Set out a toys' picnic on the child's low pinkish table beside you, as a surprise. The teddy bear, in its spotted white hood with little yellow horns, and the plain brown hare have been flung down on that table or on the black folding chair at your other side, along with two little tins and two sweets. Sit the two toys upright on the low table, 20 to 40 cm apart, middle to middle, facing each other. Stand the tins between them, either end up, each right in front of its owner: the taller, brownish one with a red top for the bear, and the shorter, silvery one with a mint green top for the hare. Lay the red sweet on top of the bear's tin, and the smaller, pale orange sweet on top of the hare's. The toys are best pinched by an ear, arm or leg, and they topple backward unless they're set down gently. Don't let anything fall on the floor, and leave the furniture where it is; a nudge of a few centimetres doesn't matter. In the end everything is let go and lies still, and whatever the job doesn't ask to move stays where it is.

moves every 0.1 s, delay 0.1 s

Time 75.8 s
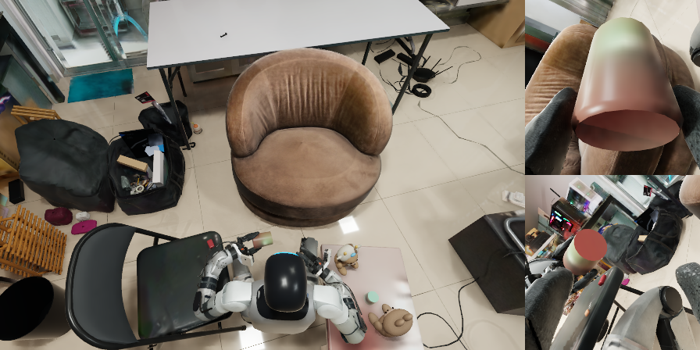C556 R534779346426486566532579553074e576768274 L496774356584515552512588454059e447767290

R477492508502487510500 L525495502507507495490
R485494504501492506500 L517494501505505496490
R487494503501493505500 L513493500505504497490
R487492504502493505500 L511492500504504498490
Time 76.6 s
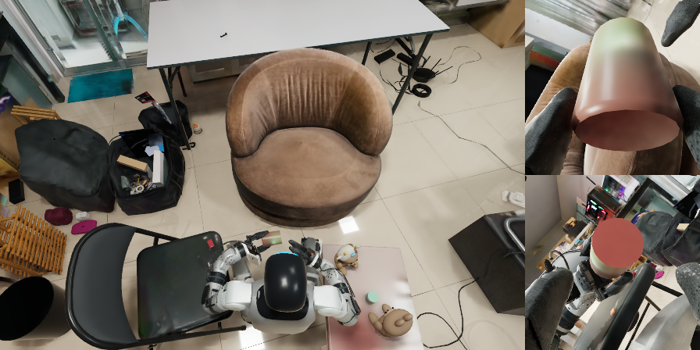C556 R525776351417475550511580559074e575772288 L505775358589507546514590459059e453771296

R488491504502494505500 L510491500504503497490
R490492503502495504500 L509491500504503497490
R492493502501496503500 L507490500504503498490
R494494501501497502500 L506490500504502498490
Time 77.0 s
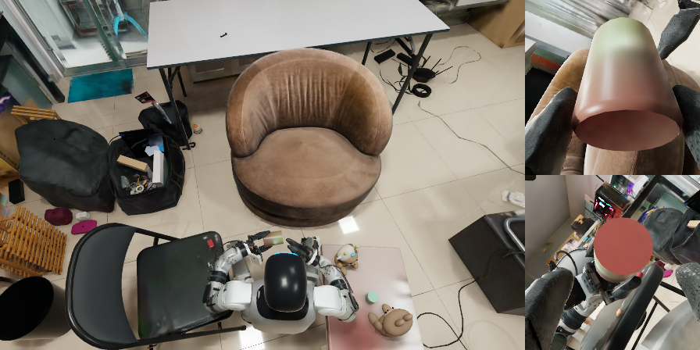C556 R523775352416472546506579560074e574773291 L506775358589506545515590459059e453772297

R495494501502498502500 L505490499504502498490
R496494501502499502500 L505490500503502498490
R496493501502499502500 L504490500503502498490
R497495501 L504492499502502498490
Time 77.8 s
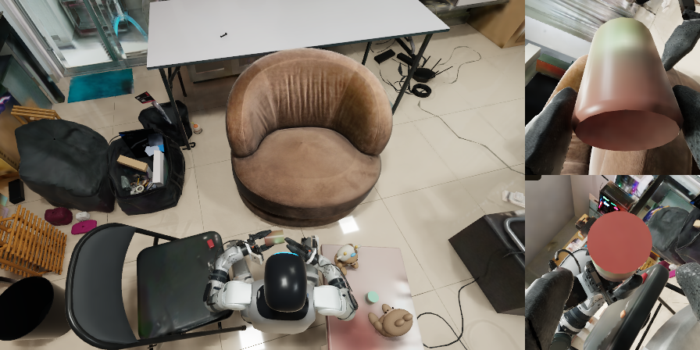C556 R522774352415470544504579561074e573773292 L508773358590503543516591462059e454772298

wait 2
R490496503500499500500
R482493506500498499500
R482493505
R485495504
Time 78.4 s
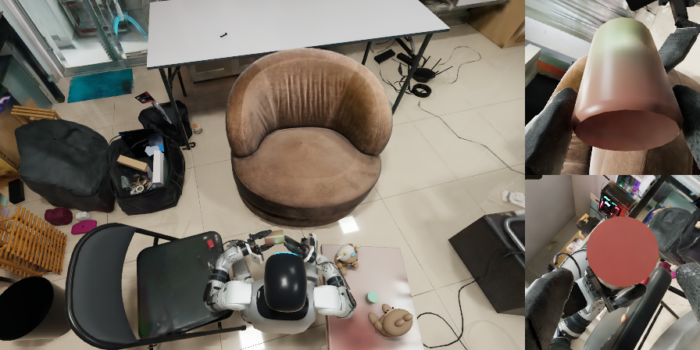C556 R518772354415470543503578562074e572773294 L508773358590503543516591462059e454772298

R487496504499498500500
R487496504
R489498503
R492500502
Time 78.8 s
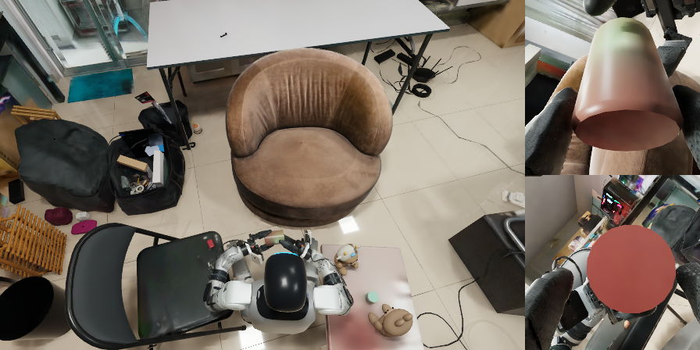C556 R514770356414469541502578562074e570774296 L508773358590503543516591462059e454772298

R493500502
R492499502
R491498502
R492498502
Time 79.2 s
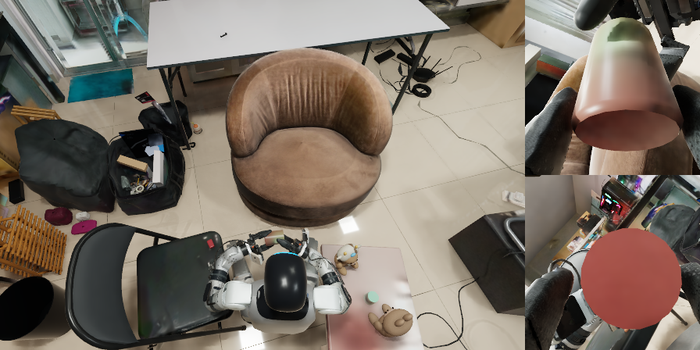C556 R511769357414470542502579562074e569775297 L508773358590503543516591462059e454772298

R495499501500499500460
R497500500500499500460
R499501499500499500460
R499501499500499500460
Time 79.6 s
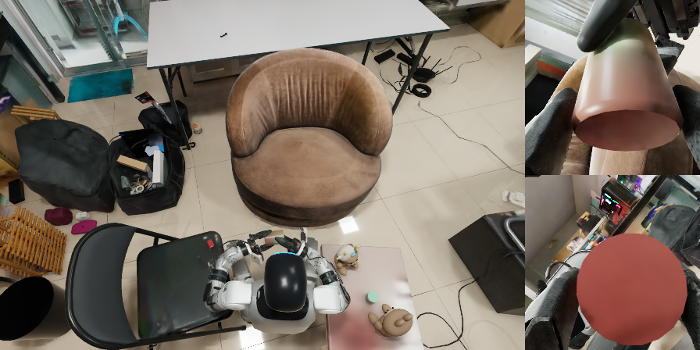C556 R510769357414470542502579561056e568775298 L508773358590502543516591462059e454772298

R499501499500499500460
R499501499500499500460
hold
hold
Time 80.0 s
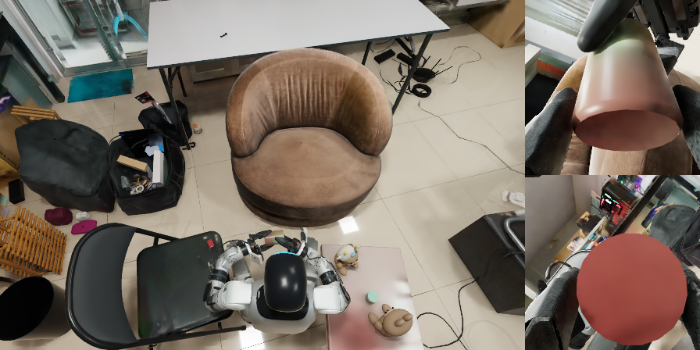C556 R510769357414470542502579561056e568775298 L508773358590503543516591462059e454772298

hold
hold
L500500500501500500516
L500500500501500500516
L500500500500500500514
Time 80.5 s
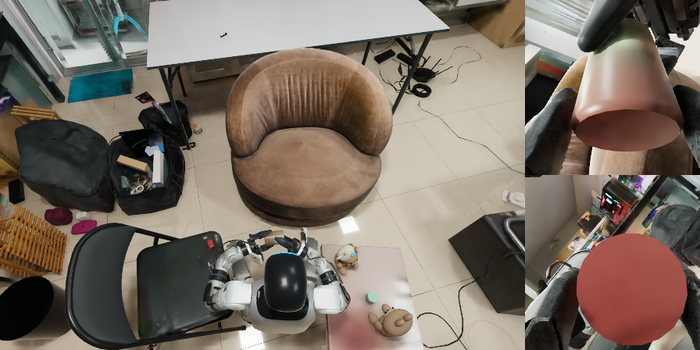C556 R510769357414470541501579561056e568775298 L508772358590502543516591462066e454772298

R501499502 L499502500
R501499502
R501499502
R501498501
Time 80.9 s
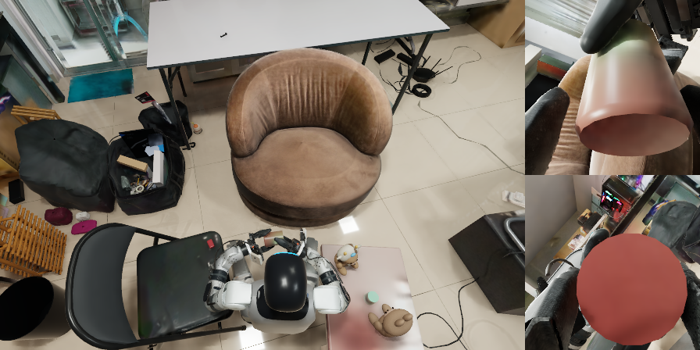C556 R509770357414470541502579561056e568775298 L508773358590502543516591462074e454772298

L495500498
L490499495
R511501503498502497490 L481498490
R522503505496504494490 L475497488
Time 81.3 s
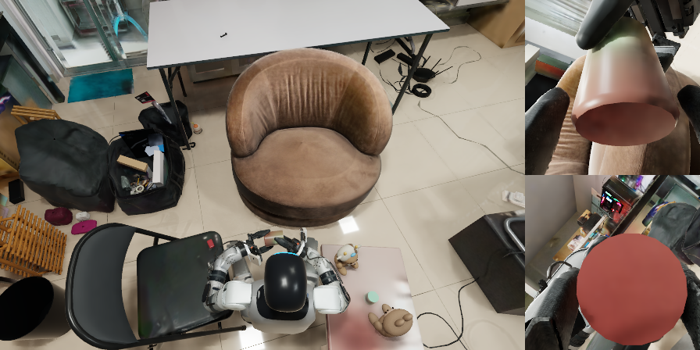C556 R510769357414471541503579562056e569774298 L506773357590503542515591461074e452771297

R534505505495506490490 L470496487501499500500
R539505503494506489490 L469496487
R542506500495507487490 L473500490497497503500
R542506498495507486490 L478503494494496506500
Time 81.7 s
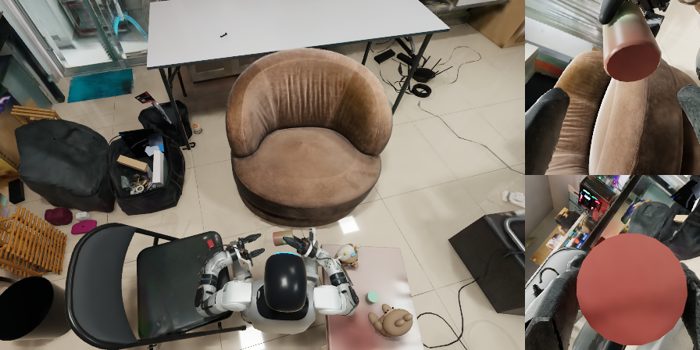C556 R521772358414484548517581556056e576771295 L496773352590505543513591461074e447767292

R531504497496505490490 L486503498494497506500
R531504496496505489490 L487503499493497506500
R535507493496506487490 L486506497491496508500
R533507493497506488490 L488506497491496508500
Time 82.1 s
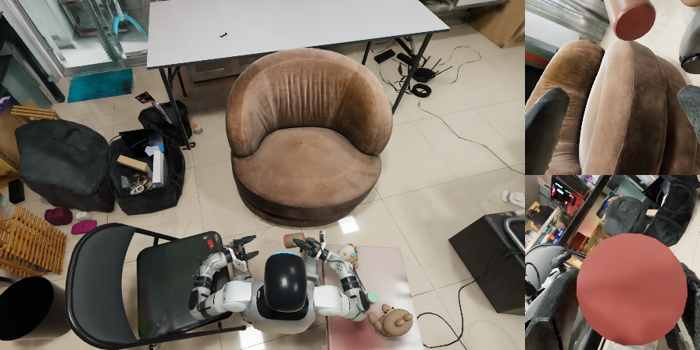C556 R533775356416500554533580550056e582766290 L491775351588516544507588454074e443763289

R532506492497506488490 L488505497491497508468
R534507490496507487490 L486506496489497509468
R532507491496506487490 L486506495490497508481
R532506490497506487490 L486505496490497508500
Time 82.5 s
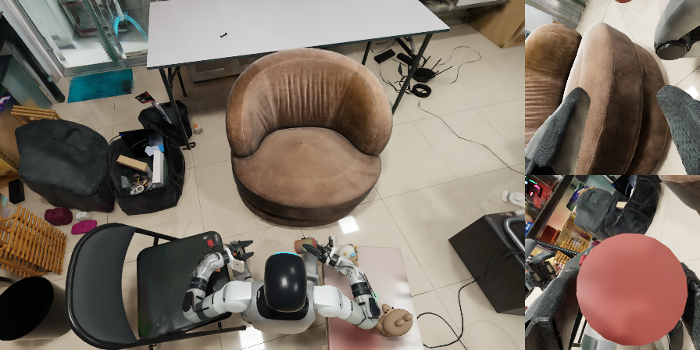C556 R543779352421517559548577543056e587759283 L487778348584532544498582443044e440757287

R535508488496506486490 L484506496489497509500
R533509488496506487490 L484506496490497509500
R533508487497506487490 L483505497490496508500
R535509484497507485490 L481505497489496509500
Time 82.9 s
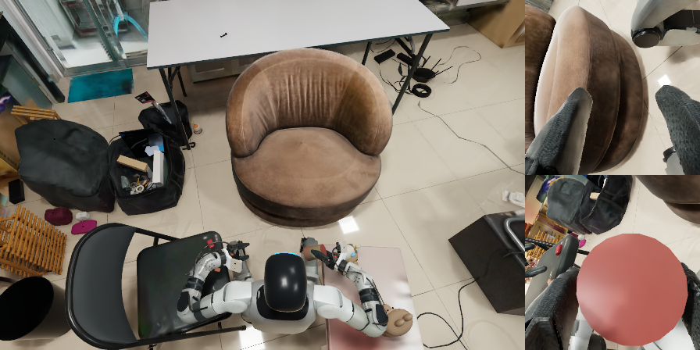C556 R553782347428531562561572535056e590752277 L482781346579546540491574433043e437752286

R535510483497506485490 L480504497490496509500
R534508483497505485490 L479503498490496509500
R535509481496505484490 L478503498490496509500
R535510479496504484490 L477502498490496509500
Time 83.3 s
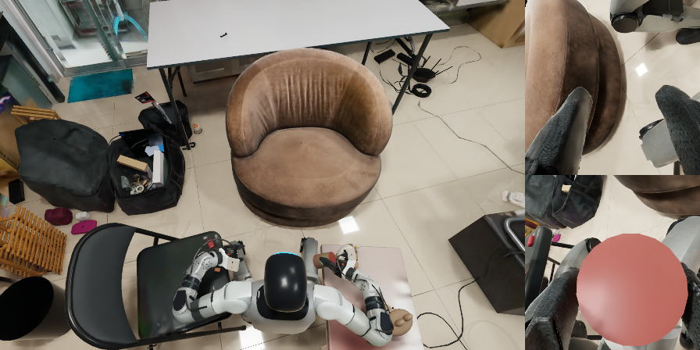C556 R563786339438545564573564526056e590746270 L476783344572560536485563424043e434746285

R537511482496505483490 L477503497489496509500
R540513485496505482490 L475505496488497510500
R538513487496505484490 L477505496489497509500
R541516489497507483490 L476505495489496509500
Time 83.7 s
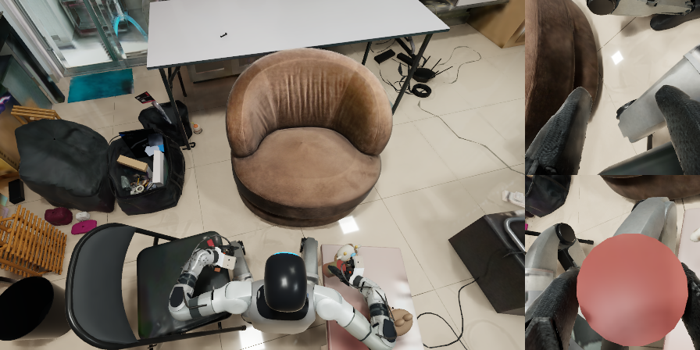C556 R572790332449558564583552519056e589741265 L470784342564572528480550416043e433740287

R543519490496507483490 L475506493488496509500
R541519491496507484490 L477505495489496509500
R541522493496507483490 L477505494489496509500
R541525495496508483490 L476505493489496510500
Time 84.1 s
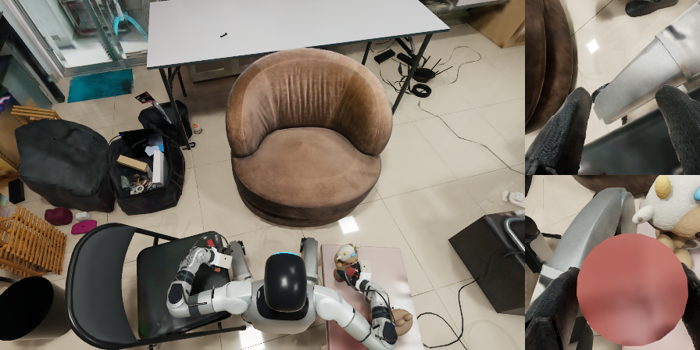C556 R583796329464567565592538512056e588741264 L463786339555581518478535409043e432736288

R540526495496508483490 L475504493489497509500
R539529496496507483490 L475503493490497509500
R537531497497506483490 L475503493490496509500
R534530498497506484490 L477504492490496509500
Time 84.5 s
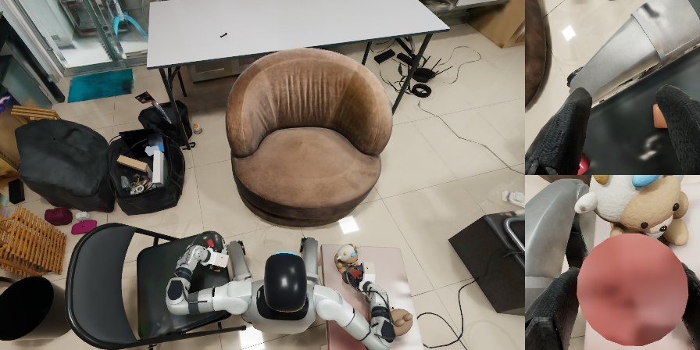C556 R594804330480573566597523504056e588745266 L456788336546588508476521405043e432733290

R527524495496504488490 L481502496493497507500
R523520495496503489490 L483502496494497506500
R520518497497503490490 L484501496495497506500
R518517498497503490490 L485500496495497506500
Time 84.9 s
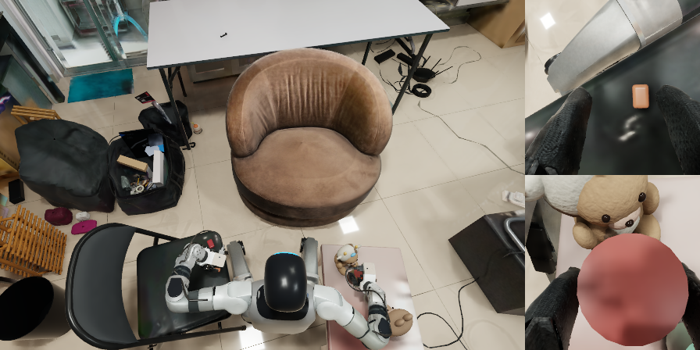C556 R600812331491575565599511501056e588750269 L451789334540592500477510403043e432731291

R516514497497502491490 L486500498496498505500
R515512496497502492490 L488498501498498505500
R515510495498502493490 L488500499497498504500
R515509496498502494490 L489500498497498504500
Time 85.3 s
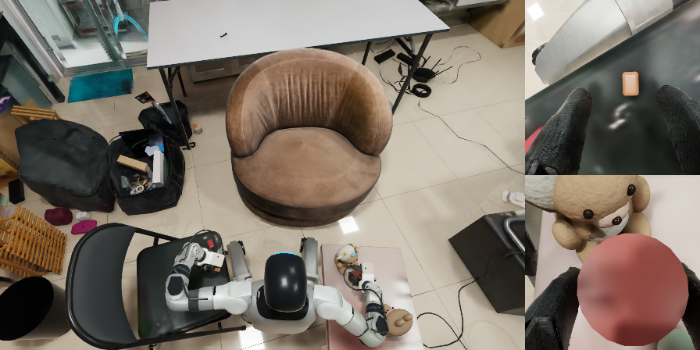C556 R602816333497576565600505500056e587753271 L448789333535594496477504403043e432729292

R514509496498501494490 L489499500498498504500
R514509497498501493490 L490500498498498504500
R512507495497502494490 L491499500499498503500
R511504494497502496490 L493499502500498503500
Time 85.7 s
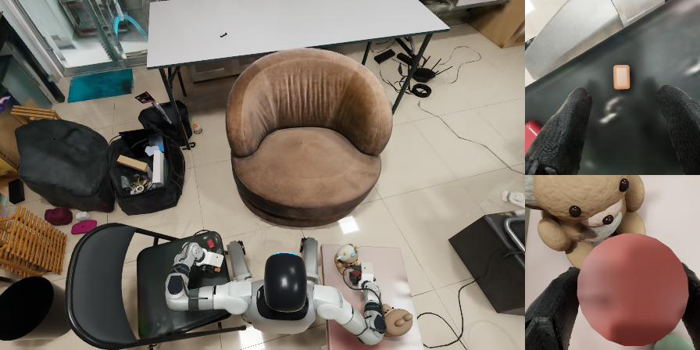C556 R603819334500576565600501499056e587755272 L447790331533594493478501402043e432729292

R510502493498501497490 L493498504
R509501494498501497490 L494498503
R509501494498501497490 L494498503
R509501494498501497490 L496498502
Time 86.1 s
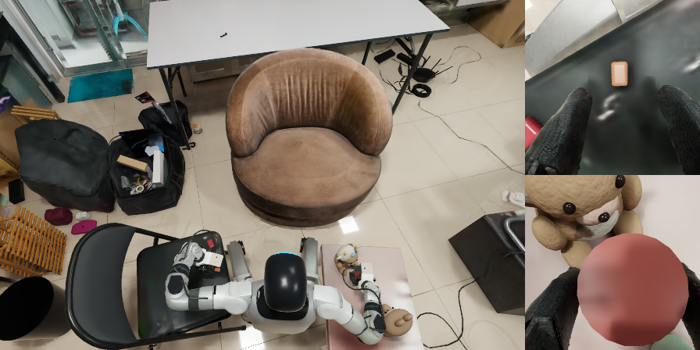C556 R604820334501576565600500499056e586756272 L446789331532595493479500402043e432728292

R508500495498501498490 L497499502
R507500496
R504500498
R502500499 L499501498
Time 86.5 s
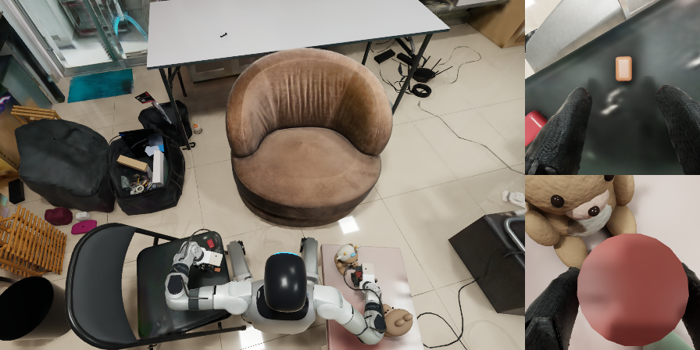C556 R606820333503577564600498498056e587755272 L445789332531595495480501402043e432728292

L500501498
hold
hold
hold
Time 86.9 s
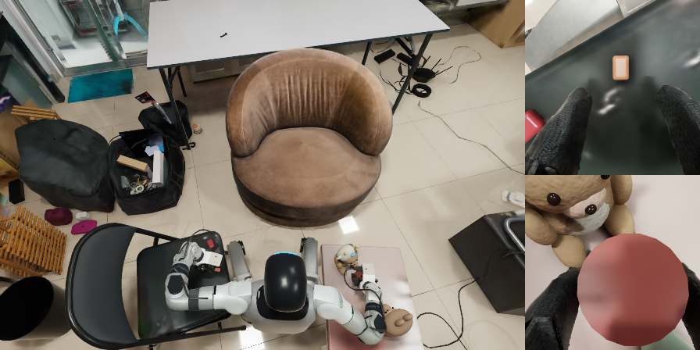C556 R606820332503577563600498498056e587755272 L445789332531595494480500402043e432728292

hold
R500507500 L503510500
R500512500 L505517499500499499500
R499513500 L506519497
R498513499 L505519493497498499500
R497512499 L504517495
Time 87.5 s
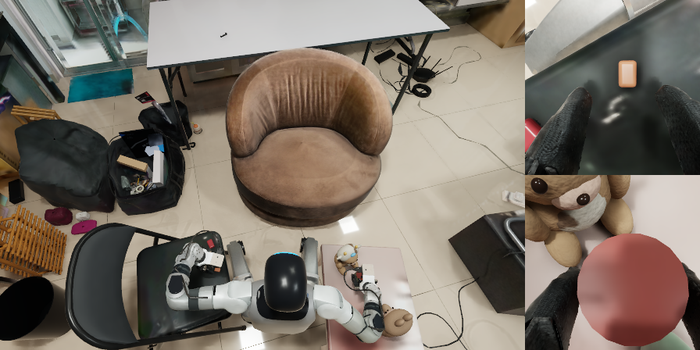C556 R607823332504578563600497497056e586757274 L446793333531595496481502402043e432731293

R497512500 L505515495
R497510500 L504512496
R497508500 L504511496
R497508500 L504510498
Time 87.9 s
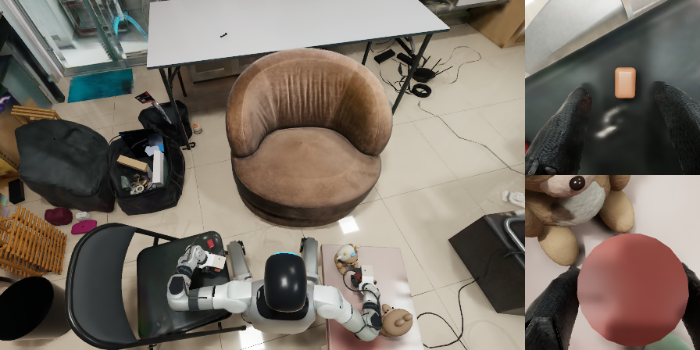C556 R607826332504578563600497497056e585759275 L447797332531595495482501402043e432734293

R496508500 L504510497
R496506501 L503507498
R496505500 L502506498
R496504501 L502505498
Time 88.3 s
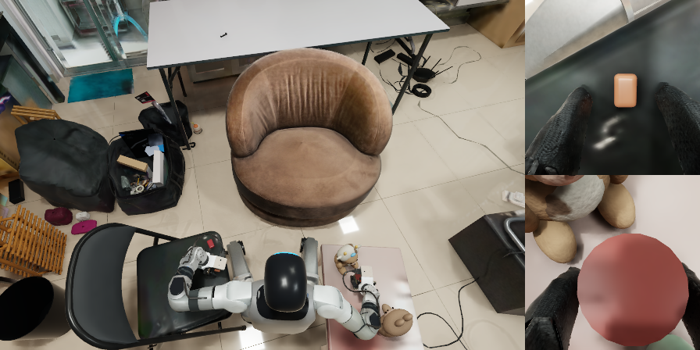C556 R607828332504578563600497497056e585760276 L448800332531595495482500402043e432736293

R496504501501499501520 L502504498500500500460
R496503501501499501520 L502502499500500500460
R496502501500499501517 L502501498500500500472
R496502501 L501501498499500500487
